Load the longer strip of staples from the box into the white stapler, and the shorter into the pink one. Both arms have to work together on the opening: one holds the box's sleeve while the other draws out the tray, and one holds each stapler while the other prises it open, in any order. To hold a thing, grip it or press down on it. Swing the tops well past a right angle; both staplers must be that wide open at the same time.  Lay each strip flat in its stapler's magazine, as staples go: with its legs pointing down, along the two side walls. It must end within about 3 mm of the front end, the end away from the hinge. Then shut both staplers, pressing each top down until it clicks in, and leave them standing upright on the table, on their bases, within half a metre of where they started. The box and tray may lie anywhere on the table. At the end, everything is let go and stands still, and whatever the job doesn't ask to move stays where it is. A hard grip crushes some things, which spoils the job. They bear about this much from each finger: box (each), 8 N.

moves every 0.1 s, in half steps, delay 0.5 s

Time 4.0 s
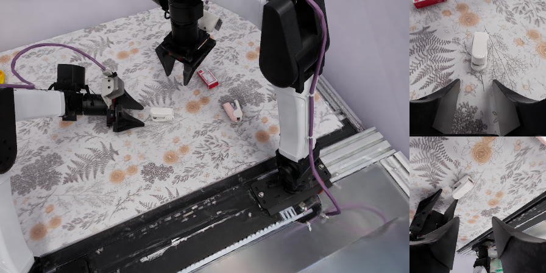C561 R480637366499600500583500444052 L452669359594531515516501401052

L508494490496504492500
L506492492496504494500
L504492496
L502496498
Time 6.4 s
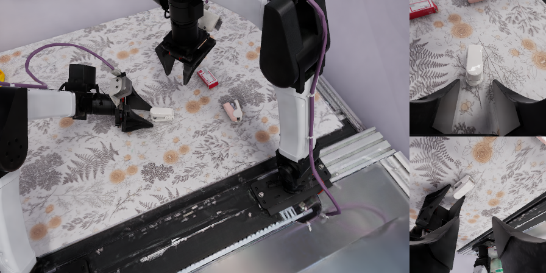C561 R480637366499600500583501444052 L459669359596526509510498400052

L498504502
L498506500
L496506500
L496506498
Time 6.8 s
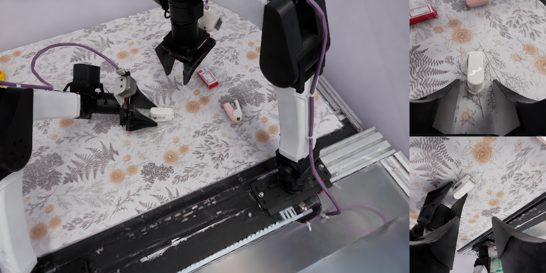C561 R480637366499600500583501444052 L462669359596525508509499400052

L496508496
L496508496
L496506500
L498502502
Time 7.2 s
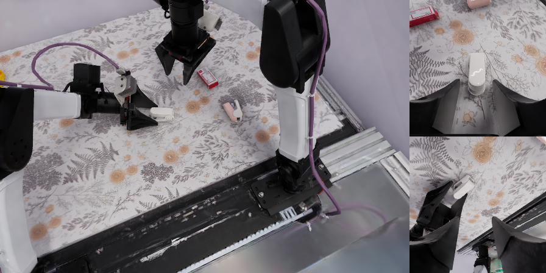C561 R480637366499600500583501444052 L462669360597525509509500400052

hold
L498502500500498502460
L498502500500498502460
L498502500500500502472
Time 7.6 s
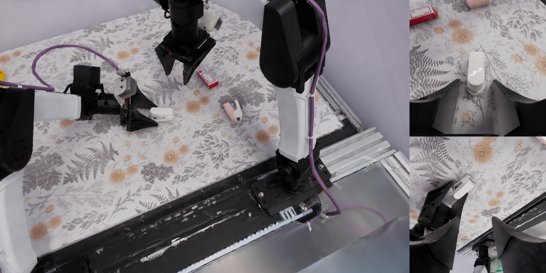C561 R480637366499600500583501444052 L462669359597524509509500400052

L500500502500500502486
L500500502500500502486
L500500502500500502486
L498492502
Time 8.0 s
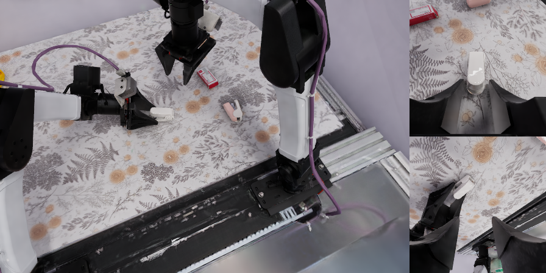C561 R480637366499600500583501444052 L462670359597524509509500400034

L498486502
L501472514500498502490
L505458526500496502490
L512448531500480500490
L518440533504466500490
L523446517506454498490
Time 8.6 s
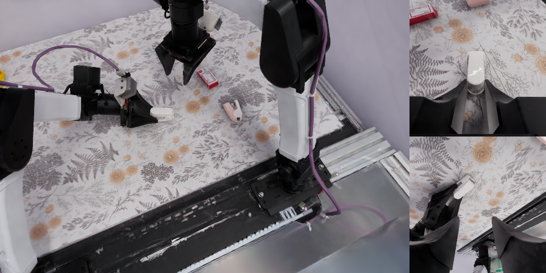C561 R480637366499600500583501444052 L462670359597525509509500400027

L528452507510448499490
L528458509514444495490
L525462517514442495490
L521464521514440493490
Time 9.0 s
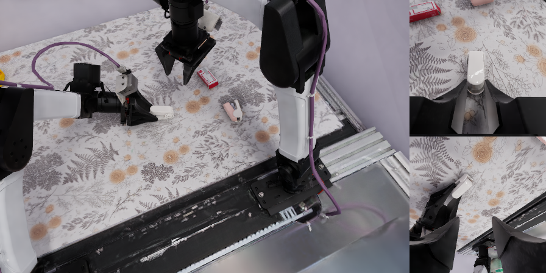C561 R480637366499600500583501444052 L462669361596527512514496401027

L519466523512438495490
L515468521512438495490
L513470521510436495490
L511470521510436493490
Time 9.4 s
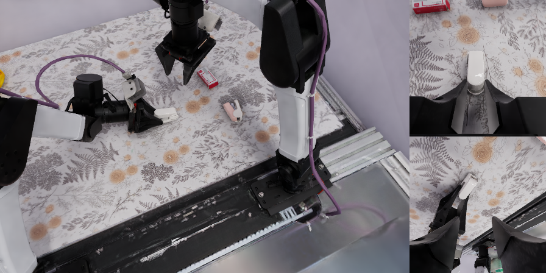C561 R480637366499600500583501444052 L465669357590530532535496406027

L509470520508436492490
L503476518506448492490
L497480518506458492490
L493484516506468492490
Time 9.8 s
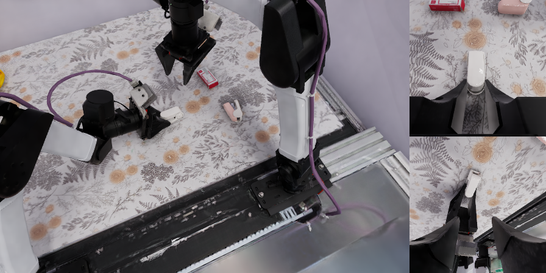C561 R480637366499600500583501444052 L469670357579530554557499418027

L493490512506478492490
L494496510506484494490
L494496508506490494490
L496496506506492494490
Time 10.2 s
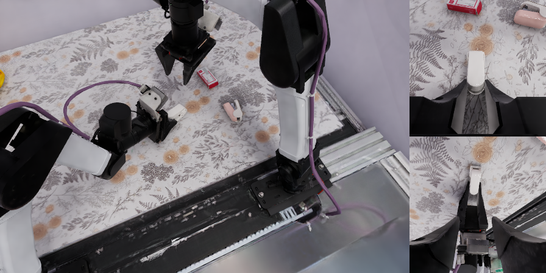C561 R480637366499600500583501444052 L473670358563529572575501434027

L496496504506494494490
L496496504504496494490
L498496504504496496490
L498496502504496496490
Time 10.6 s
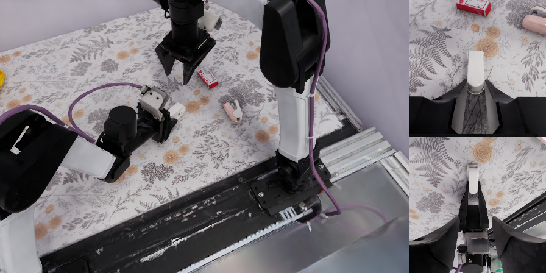C561 R480637366499600500583501444052 L472670359556529577581500441027

hold
L498496502
hold
hold
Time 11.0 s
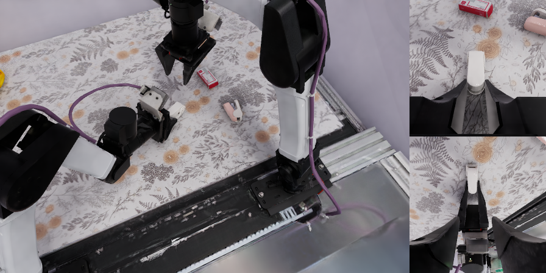C561 R480637366499600500583501444052 L472670359556528578581500442027

hold
hold
R492520494500498498500
R485540489
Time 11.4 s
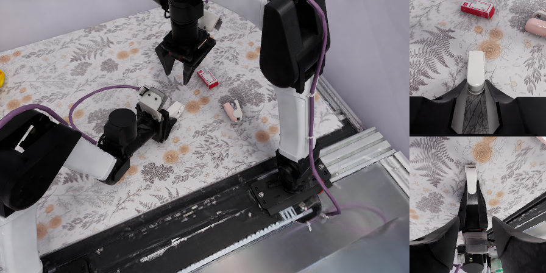C561 R480637366499600500583501444052 L472670359555526579582500443027

R477566485
R475584479500498496500
R473582479
R477574487
R482566493
R488564495
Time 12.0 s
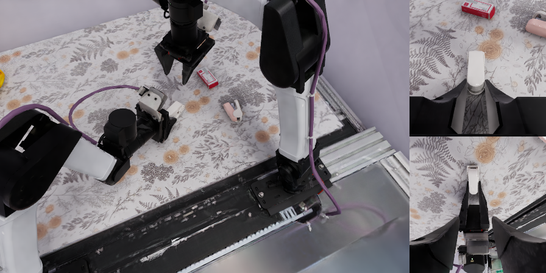C561 R479638366498600501583502444052 L471670359555526580583500444027

R492558494
R496556494498500494500
R500558492496500492500
R504560492495500490500
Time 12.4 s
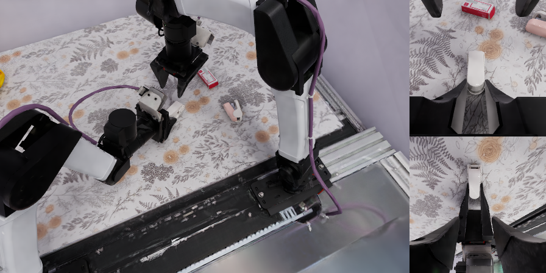C561 R475647363497600502584503445052 L471670359555526580583500444027

R506560490495500490500
R508560490495500490500
R511556489495500490500
R509548488495500490500
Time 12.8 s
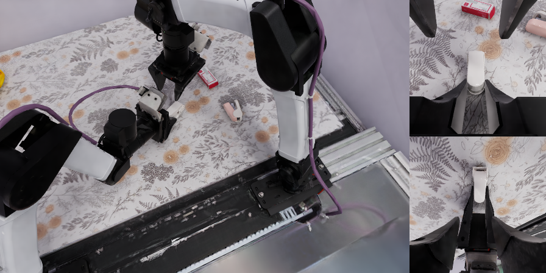C561 R473650364495600504583506445052 L471670359555526580583500444027

R509544488495500490500
R509542488495500490500
R511542487495500488500
R511542487493500488500
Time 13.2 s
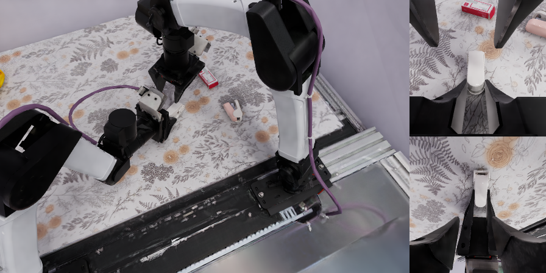C561 R473653364495600504583506445052 L471670359555526580583500444027

R511538487495500490500
R508522492496502494500
R504506496
R500496502
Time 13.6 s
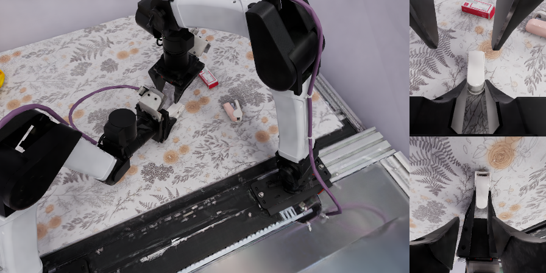C561 R472654364495600504583507445052 L471670359555526580583500444027

R498494502
R498494502
R498494502
R498494502
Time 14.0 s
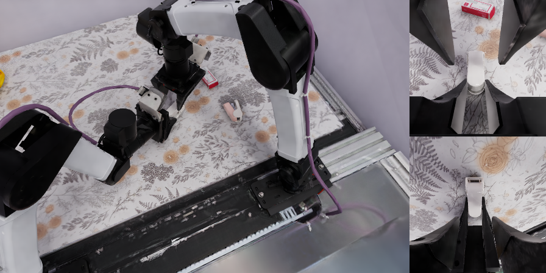C561 R474659362500600501584500445052 L471670359555526580583500444027

R498494502
R498494502
R498494502
R498496502
R498494502
R498494502
R498496502
R498496500
R498496500
R498496500
R498496500
R498496500
R498510500500496500500
R498522498
R496528498500494500500
R498536498
R502542494
R508548492496496496500
R510552491496496496500
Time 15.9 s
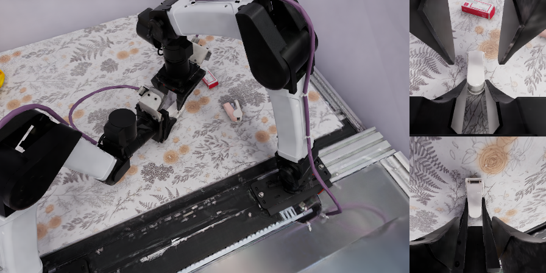C561 R474659362500600501583501445052 L471670359555526580583500444027

R510552491496496494500
R510552491494496494500
R510548491494496494500
R513546489494496494500
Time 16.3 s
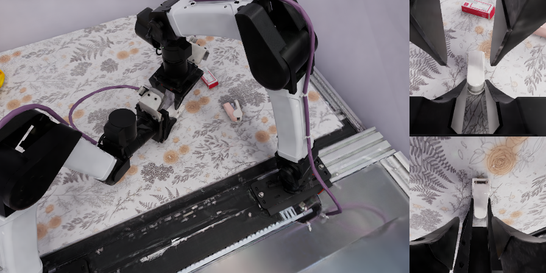C561 R472660363497600503583504445052 L471670359555526580583500444027

R515542487494496492500
R513538489494496492500
R513536489494496494500
R513536489494496494500
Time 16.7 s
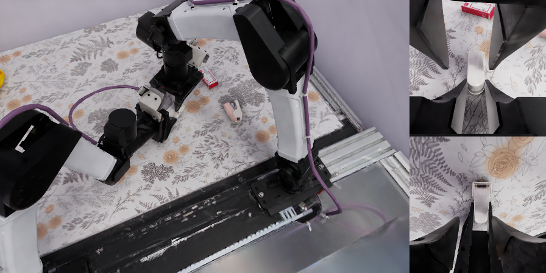C561 R472662364497600504583505445052 L471670359555526580583500444027

R515534489494496492500
R513530489494496492500
R508520494496498496500
R504508496
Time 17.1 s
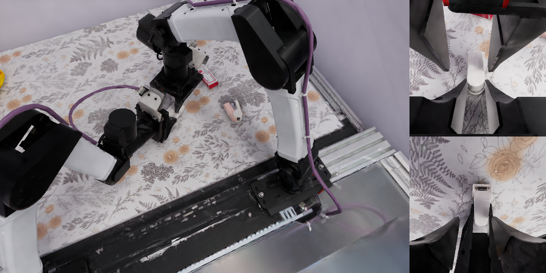C561 R472663363496600504583505445052 L471670359555526580583500444027

hold
R500496502
R500494502
R500494502
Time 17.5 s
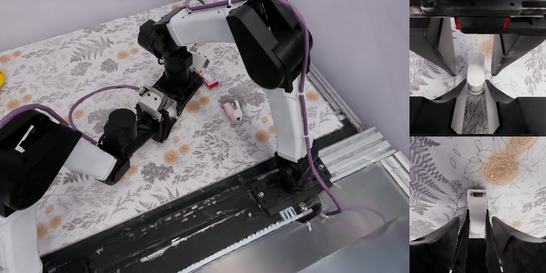C561 R473667362499600502584502446052 L471670359555526580583500444027

R500496502
R500496502
R500496502
R500496502
R500496500
R500496500
R500496500
R500496500
R500496502
R500496500
R500496500
R500496500
R500496500500500500466
R500496500500500500466
R500496500500500500476
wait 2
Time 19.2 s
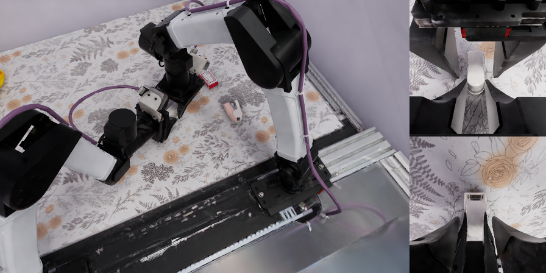C561 R474668362500600501585501447052 L471670359555526580583500444027

hold
R500496500500500500506
hold
hold
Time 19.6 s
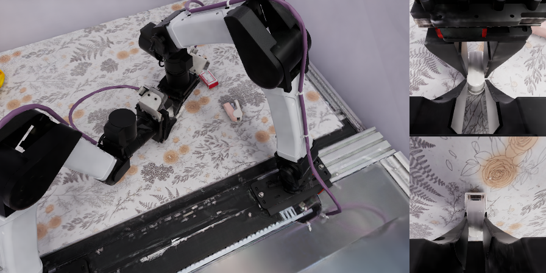C561 R474668362500600501585501447022 L472669359555526580582500443027

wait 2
R504490504490500505508
R507484510479502513500
R507478510469500520500
R509474514461498524500
R509478518461496524500 L498508498
R511486519459494524500 L498512496
R511498519467492518500 L496522492492500504490
R511504519475492515500 L497522490492500504490
R513508521486492507500 L496520492492500504490
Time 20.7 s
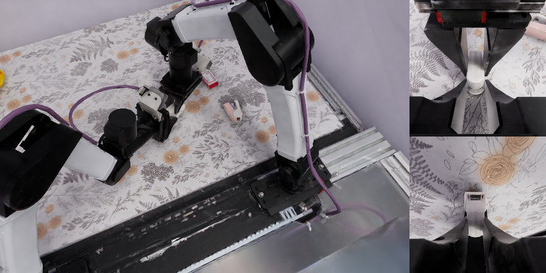C561 R474666363493600493583502445022 L472668360555524580582500443027

R513510525492494504500 L494518492494500504490
R515516529494494502500 L494518494494500504490
R516520535496496502500 L494516494494500504490
R518524537 L494516494494500504490
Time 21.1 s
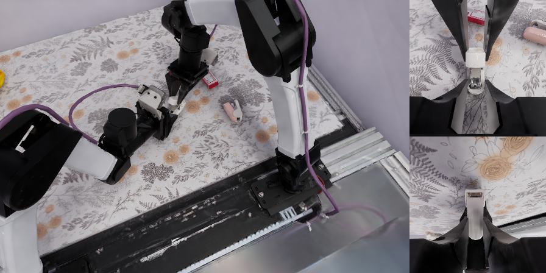C561 R477661366482596477583502444022 L472667360555522581583500444027

R516528535 L496514494
R512530531 L498508496
R511532529 L498504498
R511534529
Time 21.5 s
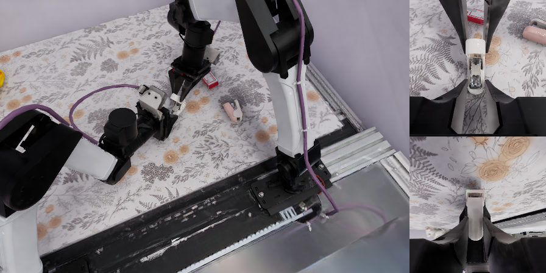C561 R478660368480594472584501445022 L473667360555523580582500443027

R512536531
R510534531
R509532528
R507530526
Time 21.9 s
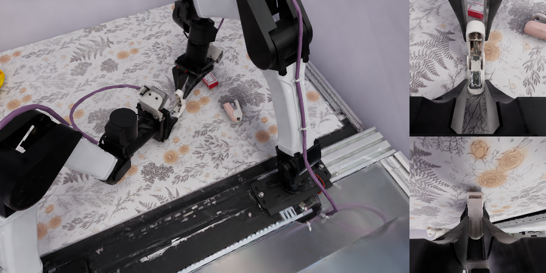C561 R480662370480594471584501445022 L472669360555526580582500443027

R507530524
R507530524
R505530522
R501524516
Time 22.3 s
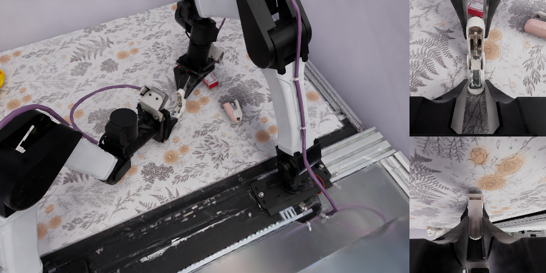C561 R481662371479593470584501445022 L472670359555526579582500443027

R498516506
R492506500
R492504498
R494502498
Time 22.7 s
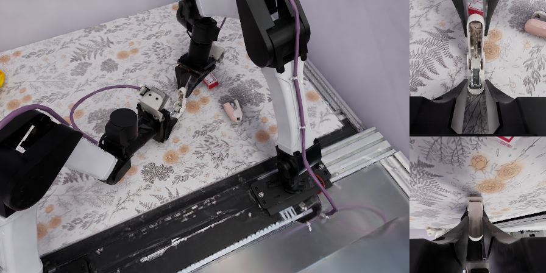C561 R482664373480593470584501446022 L472670359555526579582500443027

R496502498
R496502498
R496502498
R496500498
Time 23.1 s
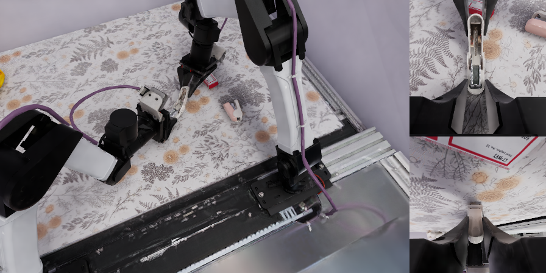C561 R483666375481594471584501446022 L472670359554526580583500444027

R498500498
R498500498
R498500498
R498500498
R498500496
R498500496
hold
R498500496
hold
R498500496
hold
R498500496498500500523 L502498500500500498524
R500500496500500500523 L502498500500500498524
R502500496498498500517 L502498500500500498521
R508498490 L502496502
R510496491 L502496502
R510496491 L502496502
R508496492 L502496502
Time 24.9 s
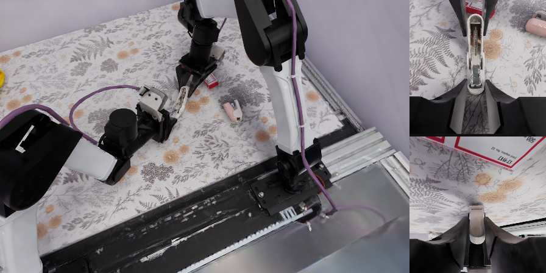C561 R482666376480594473584502446035 L472670359555526580583500444038

R510480497 L494488496
R508464500 L489482489
R508448506 L483476483
R501436514 L479466479504498498500
